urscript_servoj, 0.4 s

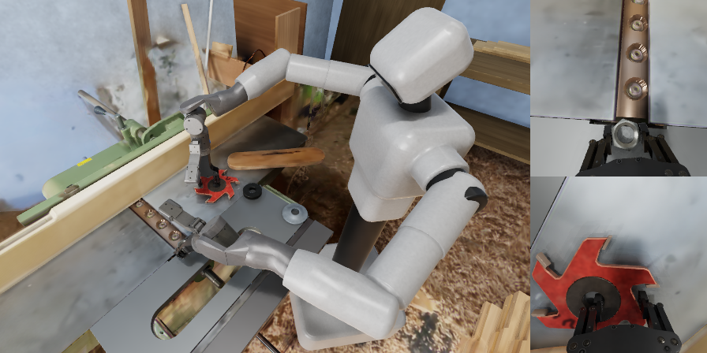R joints 96 20 -115 -52 36 35 68, 556 -152 22, 2 10 -100, 99 -17 0, 46. L joints -74 35 79 -73 -75 46 -4, 622 96 36, 51 -43 -74, -64 -77 0, 35. Camera 441 543 758, -9 -69 -72, -99 14 0
servoj([1.6789, 0.3557, -2.0038, -0.9095, 0.6252, 0.6151, 1.1950]) # right
rq_move(91) # right
servoj([-1.2978, 0.6165, 1.3851, -1.2817, -1.3160, 0.8015, -0.0670]) # left
rq_move(131) # left

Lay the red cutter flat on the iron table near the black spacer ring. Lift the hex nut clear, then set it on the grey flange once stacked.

servoj([1.6923, 0.3365, -2.0722, -0.9028, 0.7053, 0.5925, 1.1573]) # right
rq_move(234) # right
rq_move(255) # left
